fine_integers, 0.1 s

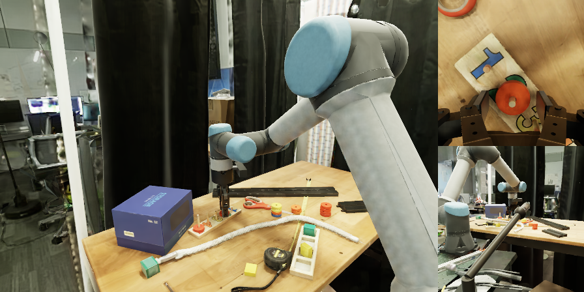R 654 -62 35, 0 0 -100, -80 60 0, 48. Camera 79 500 466, 70 -67 -24, -70 -71 -5
65360,-6189,3536,13954,-28112,15,4812

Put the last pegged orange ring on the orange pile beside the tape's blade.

65367,-6237,3612,13957,-28122,24,4502
